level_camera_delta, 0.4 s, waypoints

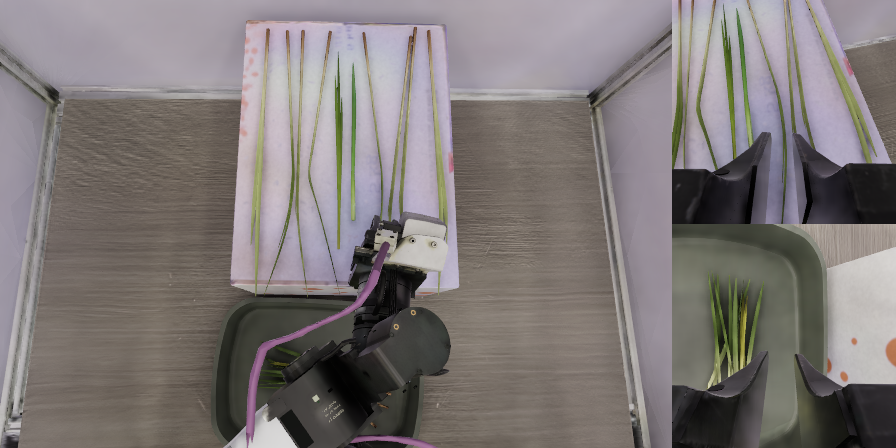R -42 689 -100, -66 63 40, 6 -49 87, 21. L 73 543 116, 15 27 95, 98 6 -18, 16. Camera 851, 2 98 21, 100 -2 0

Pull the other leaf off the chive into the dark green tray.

R500500500499500501501 L433475438503498501499
